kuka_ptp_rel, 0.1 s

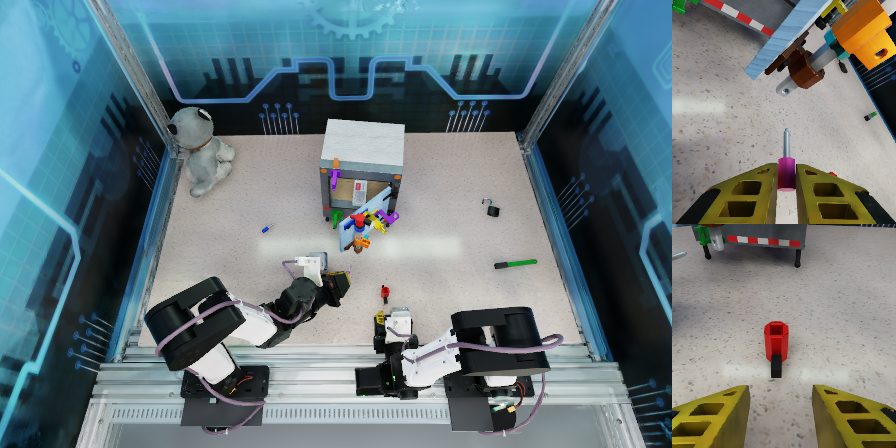R joints 92 101 31 -21 71 89, 148 -88 41, 94 4 -34, 5 -100 3, 33. L joints -53 90 14 55 -8 -47, 237 26 77, 66 -66 -35, -33 -69 65, 9. Camera -151 34 984, 51 1 -86, 0 -100 -1

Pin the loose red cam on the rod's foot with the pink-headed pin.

R: PTP_REL {A1 0.01, A2 0.01, A3 -0.03, A4 -0.01, A5 0.00, A6 0.08}
R: GRIP(32.8)
L: GRIP(0.0)
